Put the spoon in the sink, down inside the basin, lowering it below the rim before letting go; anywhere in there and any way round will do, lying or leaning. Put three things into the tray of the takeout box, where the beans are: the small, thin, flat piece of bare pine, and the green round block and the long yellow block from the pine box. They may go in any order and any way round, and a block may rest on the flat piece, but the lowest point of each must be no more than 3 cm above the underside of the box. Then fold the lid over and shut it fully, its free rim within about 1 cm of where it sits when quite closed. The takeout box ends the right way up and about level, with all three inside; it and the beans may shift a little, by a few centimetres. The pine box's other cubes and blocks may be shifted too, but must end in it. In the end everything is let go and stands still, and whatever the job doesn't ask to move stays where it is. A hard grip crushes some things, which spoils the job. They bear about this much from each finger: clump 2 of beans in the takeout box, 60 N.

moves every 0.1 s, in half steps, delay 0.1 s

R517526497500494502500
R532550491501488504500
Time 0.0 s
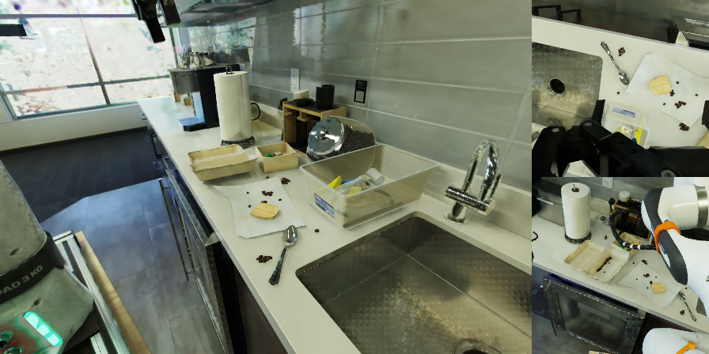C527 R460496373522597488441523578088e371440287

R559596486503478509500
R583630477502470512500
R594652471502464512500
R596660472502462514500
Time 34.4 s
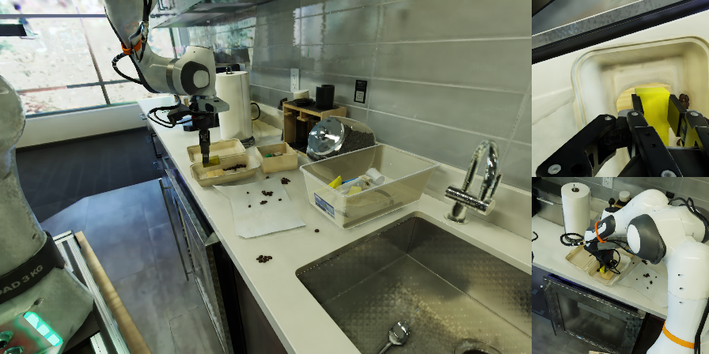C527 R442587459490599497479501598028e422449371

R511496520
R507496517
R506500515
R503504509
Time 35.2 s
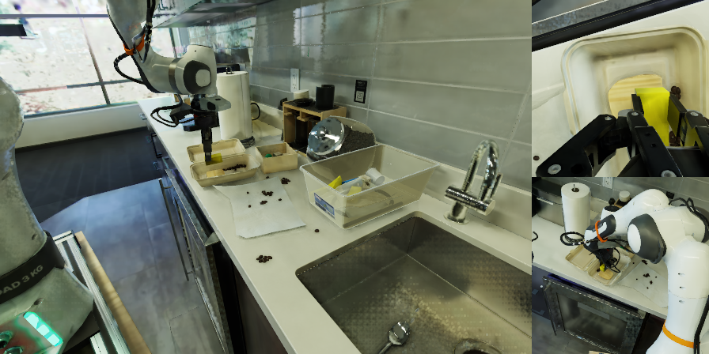C527 R444586462491600498479500598028e423450372

hold
R501498496
R501498496
R499498496
R499498496
R501498496
R501498496
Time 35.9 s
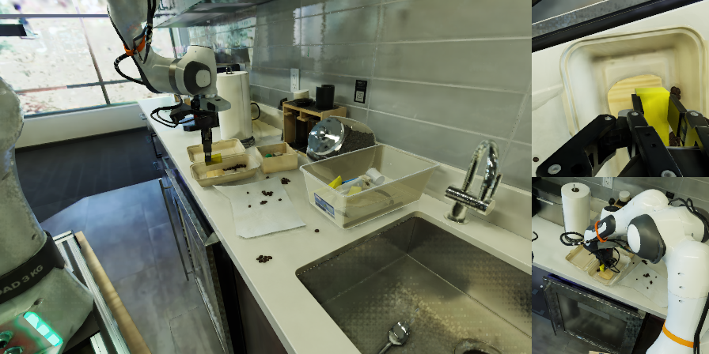C527 R444587462491600498479500598028e424451372

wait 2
R501522492
R504546487
R504558487
R504564490
R503548496
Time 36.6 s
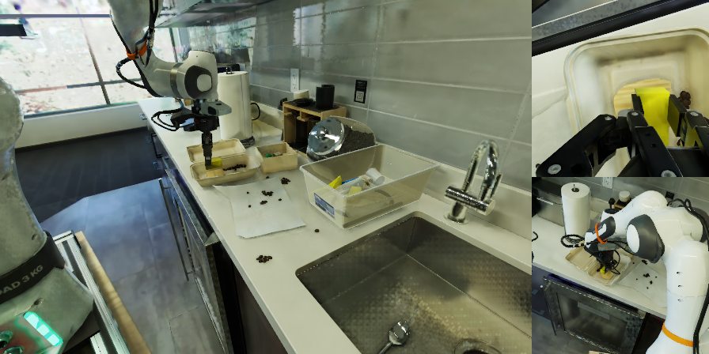C527 R444592459490599495480503598028e424452374

R502530502506498499490
R503514507506498499490
R503506507506498499490
R503504507506498499517
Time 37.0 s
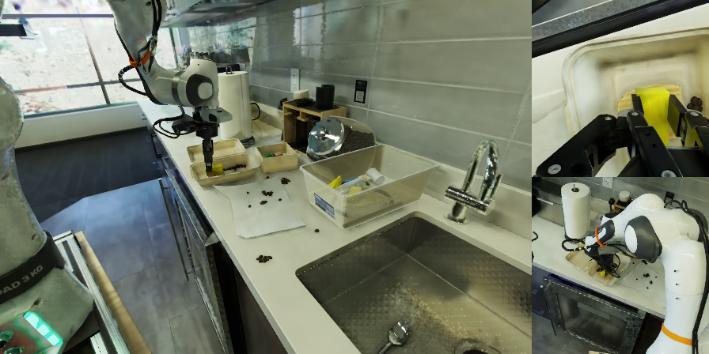C527 R444595459491599495480503598028e425454375

R503504507506498499517
R501506504506498499517
R500506500504498501510
R497506495
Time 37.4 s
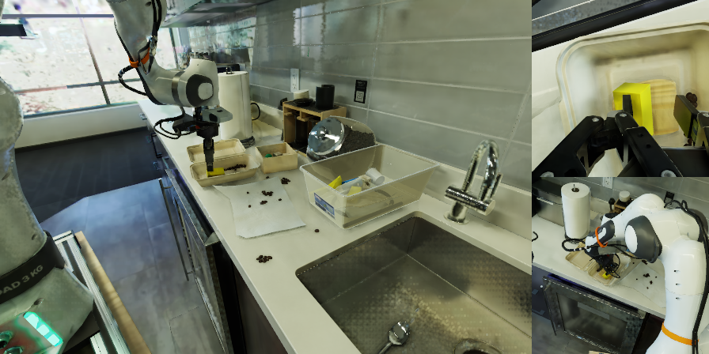C527 R444595460491600497479501598045e425454375

R496504497
R496502499
hold
hold
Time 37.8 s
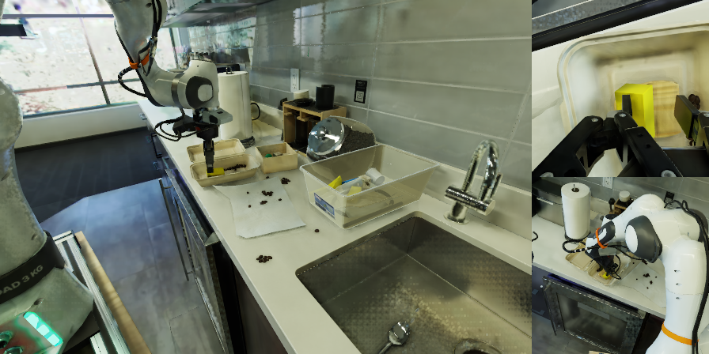C527 R444596460491600498479500598045e425454375

hold
hold
hold
hold
hold
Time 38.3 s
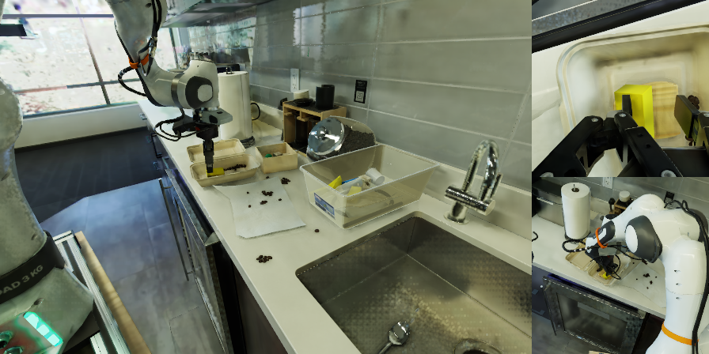C527 R444596460491600498479500598045e425453375

hold
R502464500502494500500
R506430503504488501500
R536394514512470504500
R563370521515456507500
R603392529515450509500
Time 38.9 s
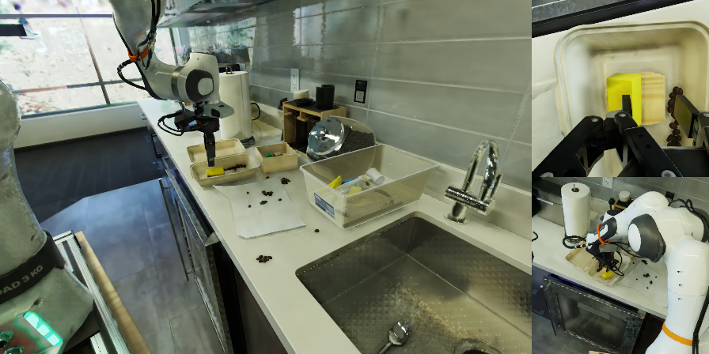C527 R448586463490599503467494594045e427451372

R631422540514448511500
R646458551512450512500
R650486562512450514500
R648502574512452514500
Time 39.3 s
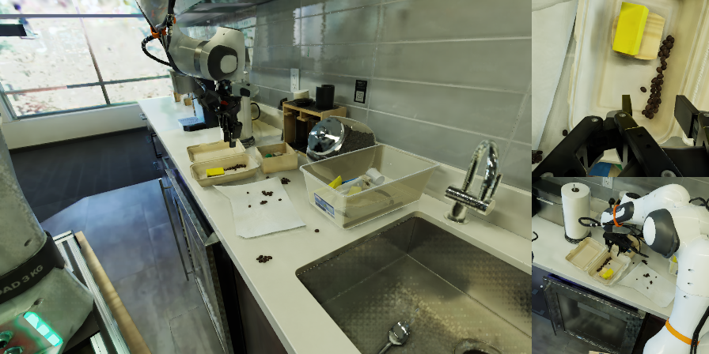C527 R469574468485598509445484582045e436453368

R648510582511452516500
R646518585513450516500
R636522586513450516500
R602524568510462512500
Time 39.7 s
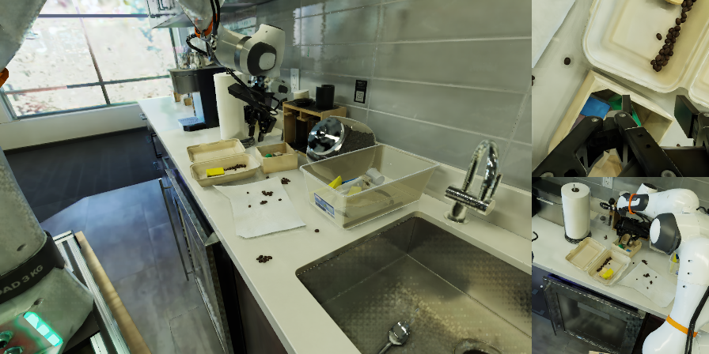C527 R491574477476596512427474564045e449468373

R573544559507472509500
R554562554503478507500
R531562542501484504500
R519558530498488500500
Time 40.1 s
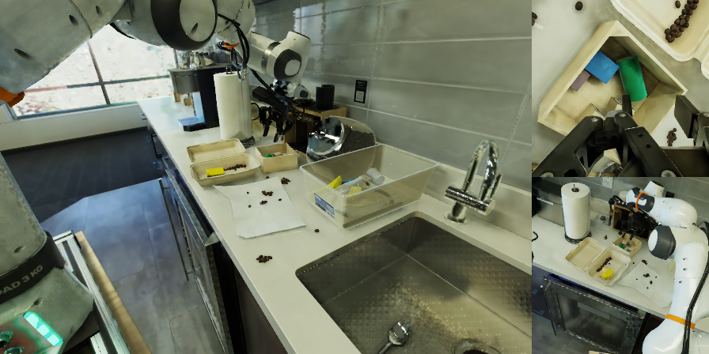C527 R499580484468594514422466553045e456486378

R512542514496494497500
R507522505495496495500
R504506499493496495500
R503500494493496495500
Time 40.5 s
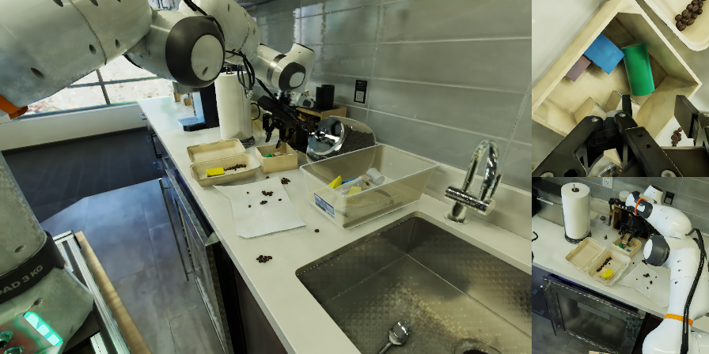C527 R500585487468593515421465550045e456497380

R504500490490496496500
R502504488490498496500
R503506492492500497500e495514505
R503506496494502497500
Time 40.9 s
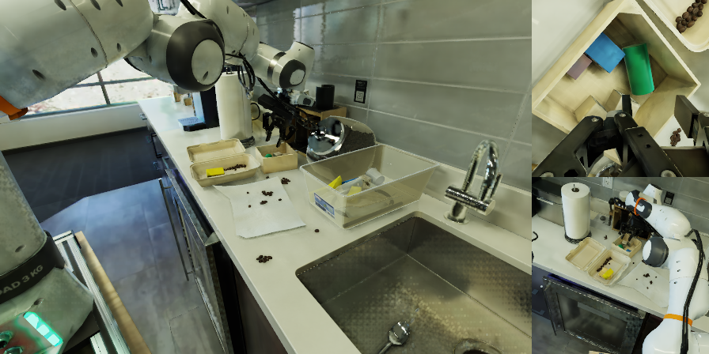C527 R501585487468594512420466549045e456499380

R501504496
R503502496
hold
hold
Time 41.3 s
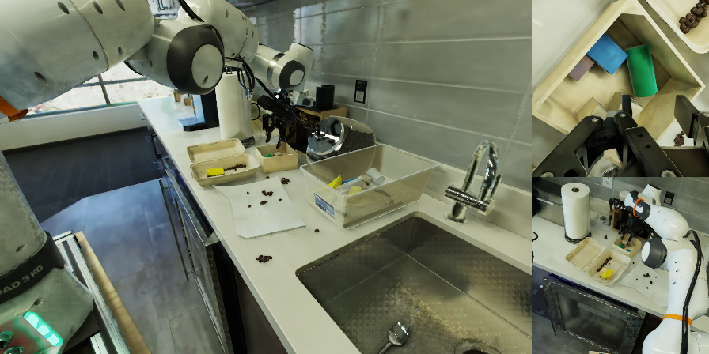C527 R501586486469594511420468551045e455500381

hold
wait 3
R492514501502504500500
R486530502504508499500
R479546505506512499500
